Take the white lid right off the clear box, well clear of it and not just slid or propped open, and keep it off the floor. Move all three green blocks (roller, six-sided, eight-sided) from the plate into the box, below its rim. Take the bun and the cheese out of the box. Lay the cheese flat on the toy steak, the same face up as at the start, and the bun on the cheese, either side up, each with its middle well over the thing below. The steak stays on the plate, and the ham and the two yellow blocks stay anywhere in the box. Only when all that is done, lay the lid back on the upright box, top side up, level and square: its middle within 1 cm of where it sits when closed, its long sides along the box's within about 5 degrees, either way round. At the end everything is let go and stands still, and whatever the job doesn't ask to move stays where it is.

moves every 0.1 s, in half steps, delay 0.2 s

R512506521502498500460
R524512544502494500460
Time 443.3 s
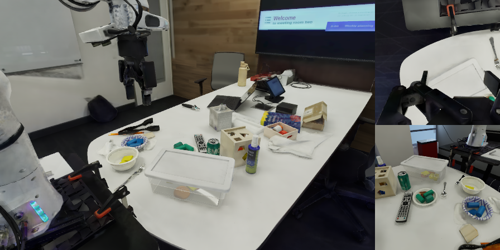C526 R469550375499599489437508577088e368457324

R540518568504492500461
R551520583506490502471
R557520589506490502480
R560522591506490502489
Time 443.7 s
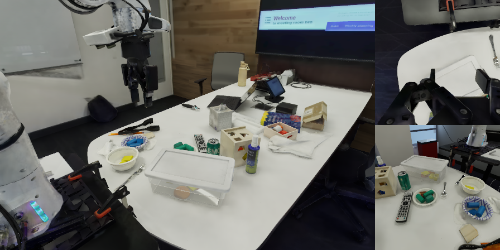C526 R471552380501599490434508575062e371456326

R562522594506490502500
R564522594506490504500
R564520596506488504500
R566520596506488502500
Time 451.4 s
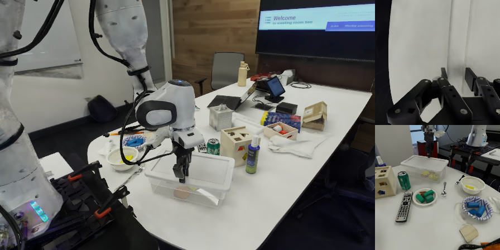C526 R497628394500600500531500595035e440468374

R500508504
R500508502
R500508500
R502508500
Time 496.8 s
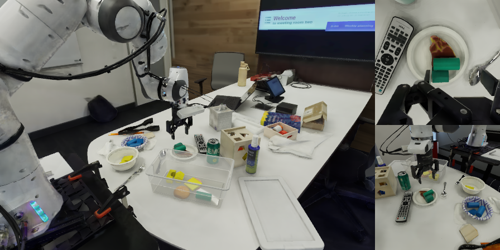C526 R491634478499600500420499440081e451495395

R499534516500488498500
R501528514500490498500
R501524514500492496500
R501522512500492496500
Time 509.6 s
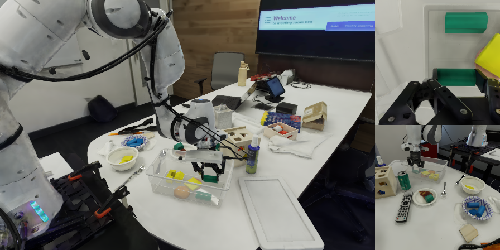C526 R524651417512599495406513531060e459496384

R515520515
R513520515
R511518513
R507514509
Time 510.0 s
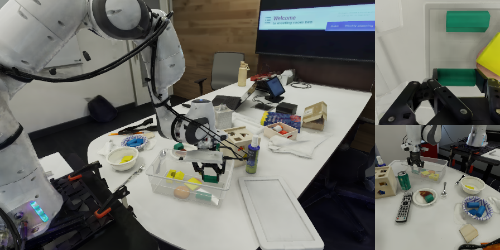C526 R525652418513599495406514531060e459497385

R506508504
R502502502
hold
R498496500
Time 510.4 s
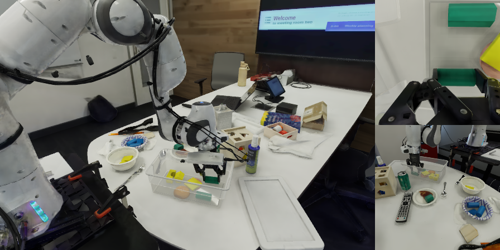C526 R526654419513599495406514531060e460500386

R498496498
R498496498
R498496498
R498496498
R498496498
R498496498
R498496498
R498496498
R496496498
R496496498
R496496498
R496496498
R496496498
R496498498
R496498498
hold
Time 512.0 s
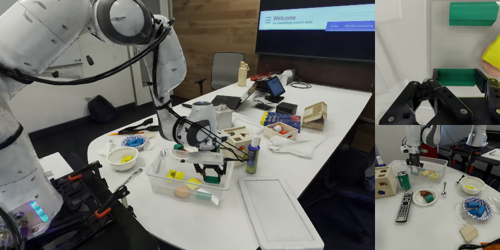C526 R526654419513599495406514531060e460500386

hold
hold
hold
hold
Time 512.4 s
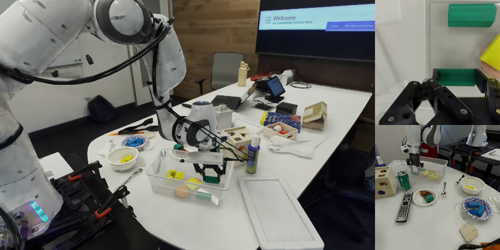C526 R526654419513599495406514531060e460499386

R500500500500500500514
R500500500500500500511
R500500500500500500512
R500500500500500500505
hold
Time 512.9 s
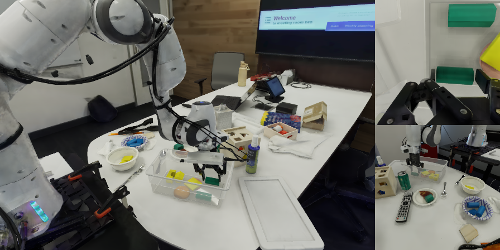C526 R526654419513599495406514531069e460499386

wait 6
R500474500
R500446500
R500404502500494500500
R496372500500490502500
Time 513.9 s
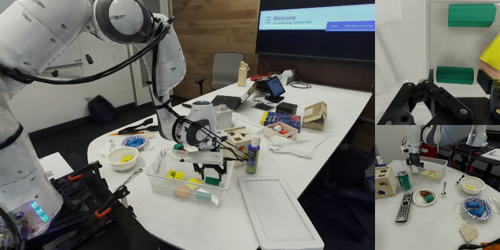C526 R526653419514599496406514531071e459498385

R483354513499476506488
R468350525499466510488
R454382546499462510491
R447416560499462508500
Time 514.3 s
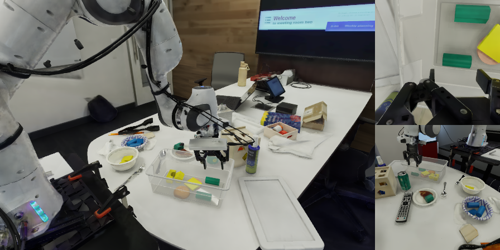C526 R527637421514599497404515524064e455488381

R444448566497466508500
R444476572497468508500
R449492576498472506500
R453500578498474506500
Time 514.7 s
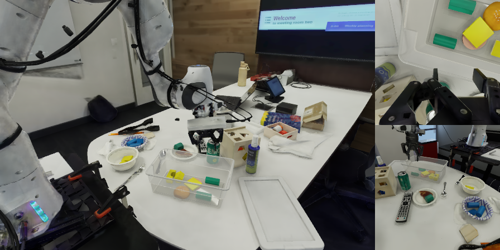C526 R520623431511599500401511506059e450478377

R471502558496482504500
R475502562496480502500
R478502568496478502500
R475504582498476502500
